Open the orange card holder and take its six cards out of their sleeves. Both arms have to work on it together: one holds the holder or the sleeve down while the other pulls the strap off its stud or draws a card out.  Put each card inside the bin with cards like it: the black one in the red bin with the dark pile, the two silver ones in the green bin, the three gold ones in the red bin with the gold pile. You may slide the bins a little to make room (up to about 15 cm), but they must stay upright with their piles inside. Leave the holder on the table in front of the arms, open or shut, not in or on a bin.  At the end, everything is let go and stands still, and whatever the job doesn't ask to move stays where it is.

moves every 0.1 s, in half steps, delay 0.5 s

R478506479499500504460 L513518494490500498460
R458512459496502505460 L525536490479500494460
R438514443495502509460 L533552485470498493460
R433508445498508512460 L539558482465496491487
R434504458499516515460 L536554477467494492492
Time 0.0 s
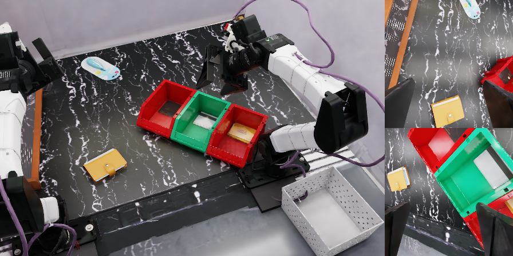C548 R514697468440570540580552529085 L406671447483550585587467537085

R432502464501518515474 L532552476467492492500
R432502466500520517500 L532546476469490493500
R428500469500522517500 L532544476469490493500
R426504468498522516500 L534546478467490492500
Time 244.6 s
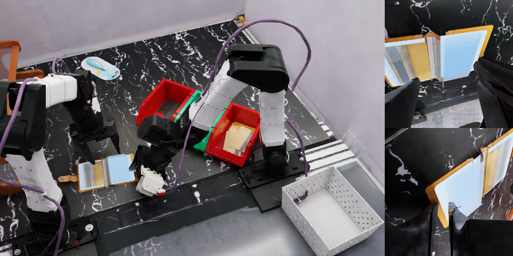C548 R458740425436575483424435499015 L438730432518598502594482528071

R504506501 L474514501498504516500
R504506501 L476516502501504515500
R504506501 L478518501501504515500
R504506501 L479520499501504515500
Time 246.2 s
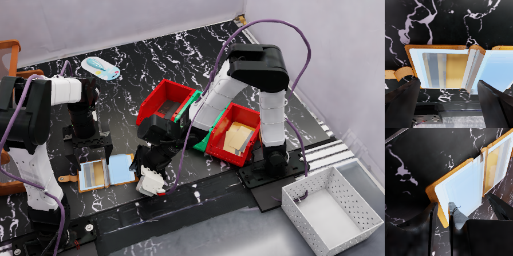C548 R458740425436575483424435499015 L430736430498600497596502527071

R504506501
R504506501 L499506497
R504506501 L497514497
R504506501 L497522497
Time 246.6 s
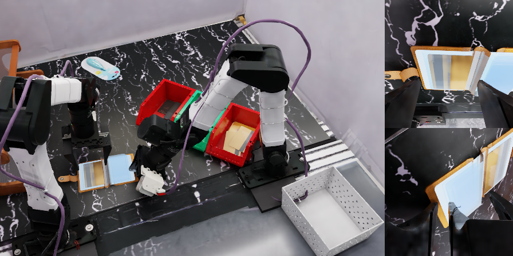C548 R458740425436575483424435499015 L429736430496600498597504525071

R504506501 L496526499
R504506501 L497522503
R504506501 L497518507
R504506501 L498516510
R504506501 L498518510
R504506501 L499520508
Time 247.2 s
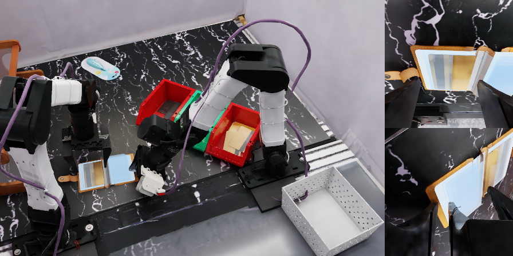C548 R458740425436575483424435499015 L429739428496600496597505524071

R504506501 L499516508
R504506501 L498510510
R504506501 L499508508
R504506501 L498508506
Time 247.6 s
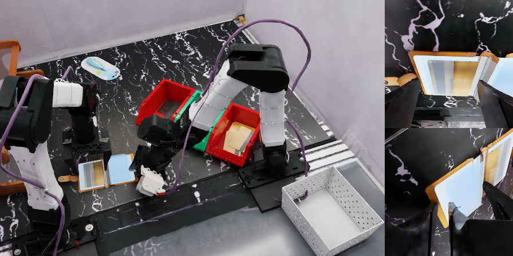C548 R458740425436575483424435499015 L429741428496600496597505524071

R504506501 L500506506
R504506501 L497508507
R504506501 L500506506
R504506501 L500506506
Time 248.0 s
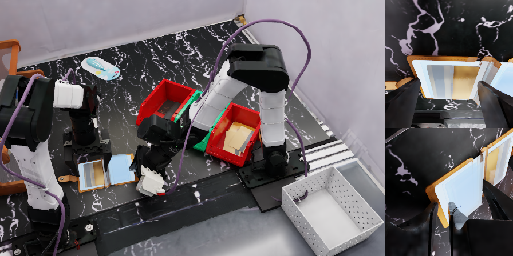C548 R458740425436575483424435499015 L429742428496600496597505524071

R504506501 L500506506503500499495
R504506501 L500506506503500499495
R504506501 L500506506503498499490
R504506501 L496506505502498501490
R504506501 L494504504502498501490
R504506501 L494504504501498503490
R504506501 L496504505503498503490
R504506501 L498504506503498503490
R504506501 L498504506503498503490
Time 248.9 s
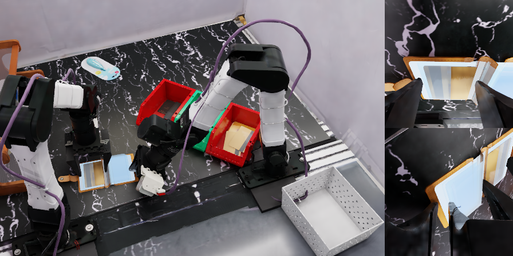C548 R458740425436575483424435499015 L430742428498600496597503524063

R504506501 L498504506504498501490
R504506501 L498504506504498501495
R504506501 L498506506504498501495
R504506501 L500506506504498501495
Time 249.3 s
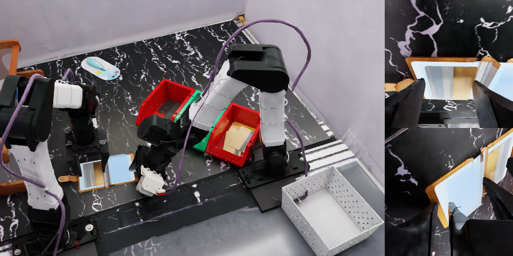C548 R458740425436575483424435499015 L429742428498600496597503524057

R504506501 L500504506504498501505
R504506501 L500504506
R504506501 L500504506
R504506501 L500504506
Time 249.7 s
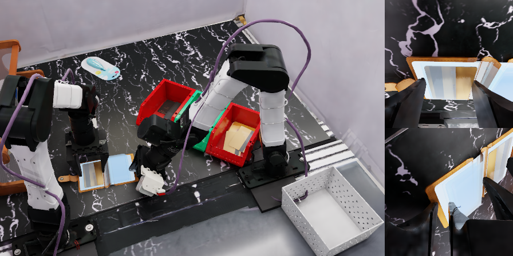C548 R458740425436575483424435499015 L429742428498600496597503524057

R504506501 L500504506
R504506500 L500500506503498497500
R504506500 L500496506505498491500
R504506500 L502492507507500488500
R504506501 L502488505508500484500
R504506501 L506486507509498476500
R504506501 L510482508511498470500
R504506501 L514482509510500472500
R504506500 L517484511511500476500
R504506500 L517482511509500482500
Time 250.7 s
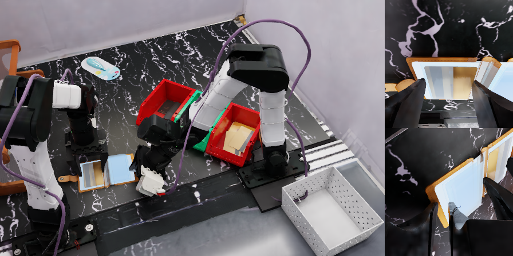C548 R458740425436575483424435499015 L429742428501600496597500524057

R504506500 L520484510509500486500
R504506500 L518484509509500488500
R504506500 L517484511509500488500
R504506500 L517484511507498488500
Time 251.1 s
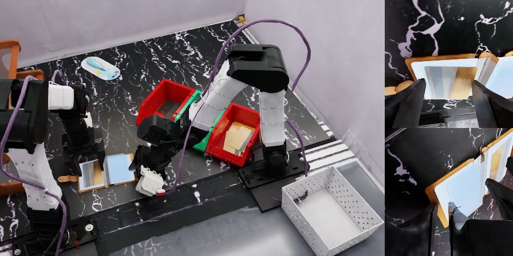C548 R458740425436575483424435499015 L429741428510599498596490525057

R504506500 L517484511507500488500
R504506500 L518484509506500489500
R504506500 L516486508506500489500
R504506500 L514488509505498493500
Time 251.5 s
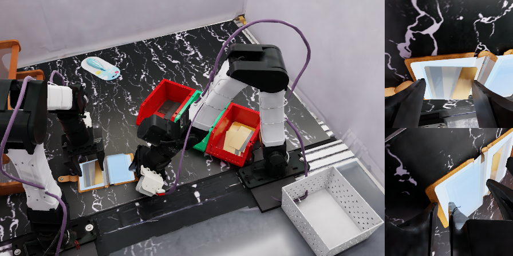C548 R458740425436575483424435499015 L429741428511599499596489524057

R504506500 L506494507
R504506500 L506496507
R504506500 L506496507
R504506500 L504496506
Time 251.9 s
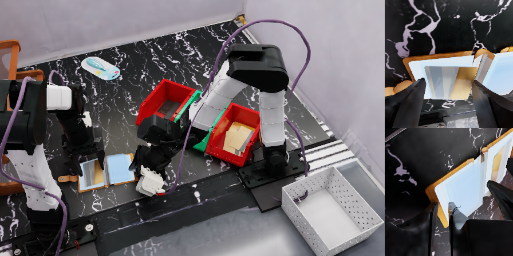C548 R458741425436575483424435499015 L430740428515599500596485524057

R504506500 L504496506
R504506500 L504496506
R504506500 L504496506
R504506500 L504496506
R504506500 L504496506
R504506501 L504496506
R504506500 L504496506
R504506500 L504496506
R504506500 L504498506
R504506500 L504498506503498499516
R504506500 L504498506503498499516
R504506500 L502498505503500499513
R504506500 L492502499500504504500
R504506500 L492504499500506504500
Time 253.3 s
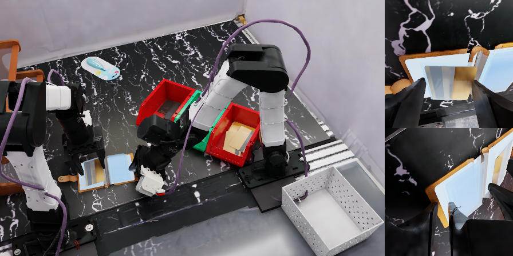C548 R458741425436575483424435499015 L430740428515599501596485524057

R504506500 L492502499500506504500
R504506500 L492502499500506504500
R504506500 L485488499501504498500
R504506500 L482472497503504491500
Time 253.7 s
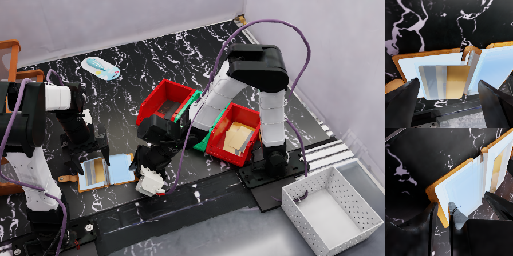C548 R458741425436575484424435499015 L432739429518598502595482527073

R504506500 L475470493503504486500
R504506500 L473476488502502484500
R504506500 L471488474497504486500
R504506500 L474498467492504488500
R505506498 L475500463491504490500
R505506498 L475500459491504490500
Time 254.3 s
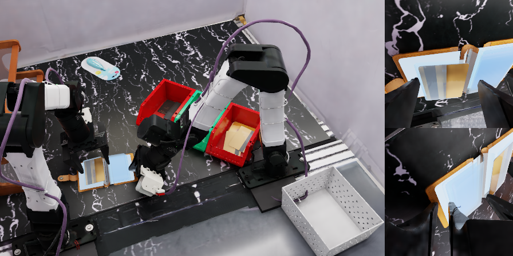C548 R458740425436575484424435499015 L431736431522597507594477525073

R505506498 L479502458488504493500
R506506500 L484504458486504497500
R506506500 L491508456483504500500
R504506500 L492510459485502501500
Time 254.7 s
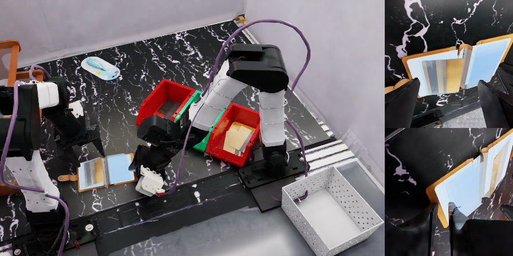C548 R458740425436575484424435499015 L428733433530595512592468523073

R505506498 L491510460484500503500
R505506498 L491510460484500503500
R505506498 L491510462484500503500
R504506500 L491510467487500501500
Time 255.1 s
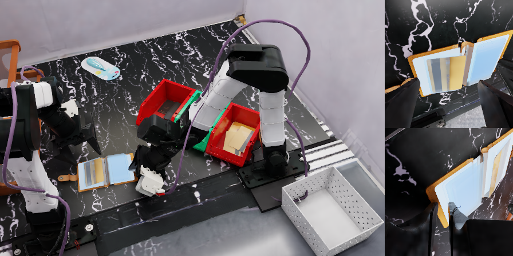C548 R458740425436575484424435499015 L427732433534593513591464521073

R506506500 L494510476490500503500
R504506500 L496508483495500502500
R504506500 L496506494
R505506498 L498502499
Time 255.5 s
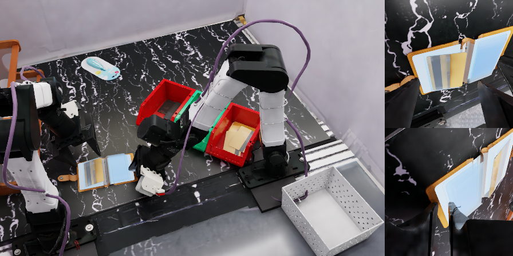C548 R458740425436575484424435499015 L427732431534593511591464522073

R504506500 L497500503
R505506498 L499500504
R504506500 L499500504
R504506500 L500500504
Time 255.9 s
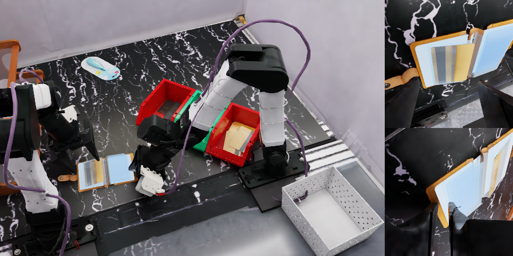C548 R458740425436575484424435499015 L426733428534594506591465523073

R504506500
R505506498
R505506498
R505506498
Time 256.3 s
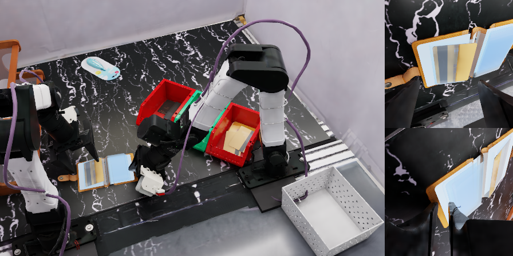C548 R458741425436575484424435499015 L426733428533594506591466523073

R506494500 L498510510500498500460
R508484501 L498520516499498502460
R521456508503498497500 L498528516499498502469
R530430511505494498500 L498538512
R530418511504494500500 L499536508
R501398515510488508500 L500534504
R475394516515482510500 L500532506
R458392516517476511500 L500532504
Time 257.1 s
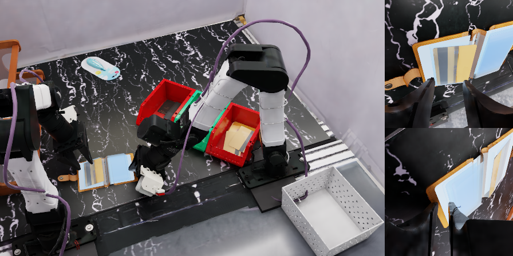C548 R459741425437576484424436499015 L425734429533594507591466523033

R435408503515478512500 L501534503
R422432492510482512500 L501536503
R419456483507486509500 L500534504
R430498482504490508500 L500530504
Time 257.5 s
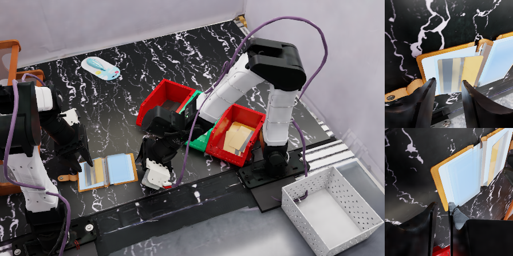C548 R462733427440578485421439495015 L425738429533594507591467523031

R447516482501492509500 L500530504
R456516486501494513500 L500528504
R455498488499494519500 L500528504
R455488490501496520500 L500528504
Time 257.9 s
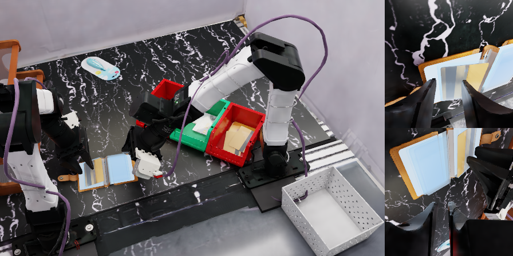C548 R452724429438577486424436486015 L425740429533594507591467523031

R459484489499496519500 L500528504
R463486490501496515500 L500528504
R465484491501496513500 L500528504
R465480491501496513500 L500528504
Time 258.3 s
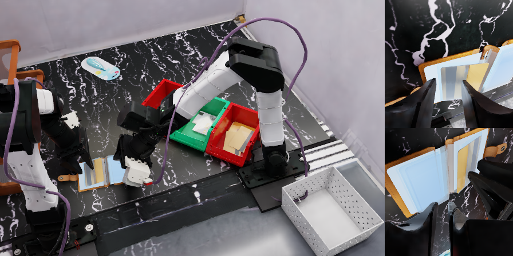C548 R448731427441579485422439485015 L425740429533594507591467523031

R462476492501496515500 L500528504
R460472494500498517500 L500528504
R462472494501498515500 L500528504
R468472494500498513500 L500528504
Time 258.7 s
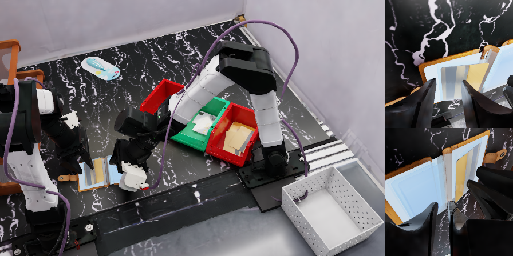C548 R445735426439578484424437484015 L425740429533594507591467523031

R475474493500498511500 L500528504
R479474494501498509500 L500528504
R481474495501498509500 L500528504
R481474495501498509500 L500528504
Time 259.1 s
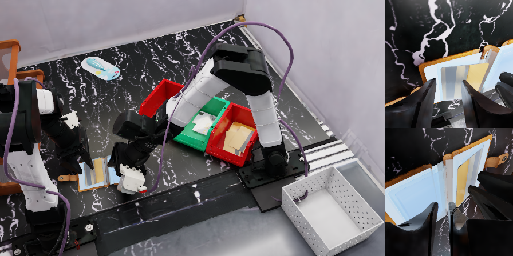C548 R443737426438577484425436484015 L425740429533594507591467523031

R481474495501498509500 L500528504
R481474495499498508500 L500528504
R484476498499498508500 L500528504
R487480500500498506500 L500528504
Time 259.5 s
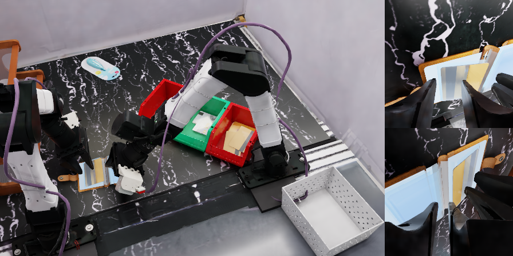C548 R442737426437576484425435484015 L425740429533594507591467523031

R494488500 L500528504
R496490499 L500528504
R496490499 L500528504
R498492499 L500528504
R498492499 L500528504
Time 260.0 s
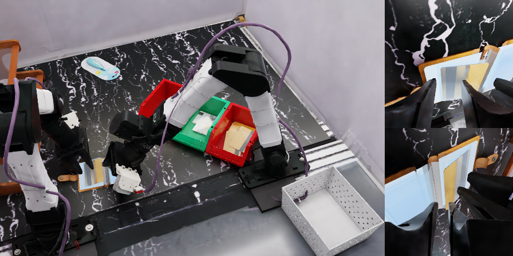C548 R440735425436575484427434483015 L425740429533594507591467523031

R498492499 L500528504
R499494497 L500528504
R499494497 L500528504
R499494497 L500528504
R501494498 L500528504
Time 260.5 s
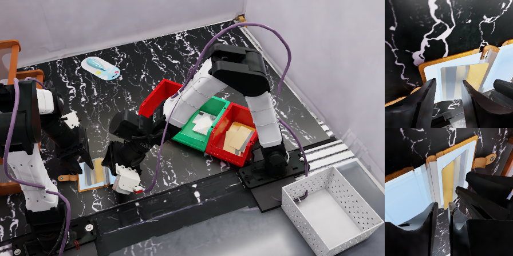C548 R440735425435575484427434483015 L425740429533594507591467523031

R500494500 L500528504
R500494500 L500528504
R500494500 L500528504
R500494500 L500528504
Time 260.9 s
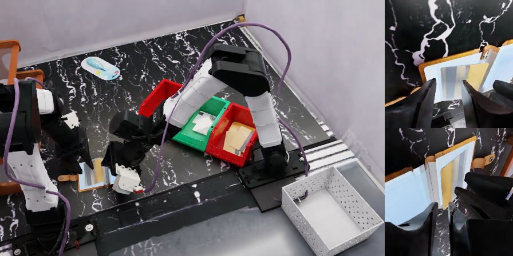C548 R440735425435574484428433482015 L425740429533594507591467523031

R500494500 L500528504
R500496500 L500528504
L500528504
L500528504
L500528504
L500528504
R496510500 L500528504
R492516499 L500528504
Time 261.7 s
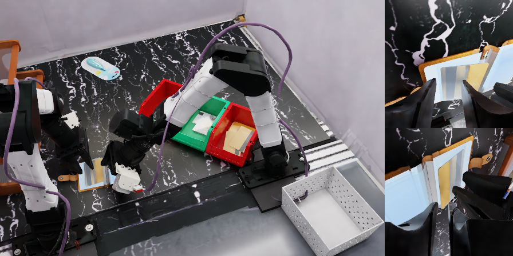C548 R440734425435574483428433482015 L425740429533594507591467523031

R488520498 L500528504
R488520498 L500528504
R487528500 L500528504
R488536498 L500528504
R488546498500502494500 L500528504
R491550497501502492500 L500528504
R494546498501502492500 L500528504
R496538499500502494500 L500528504
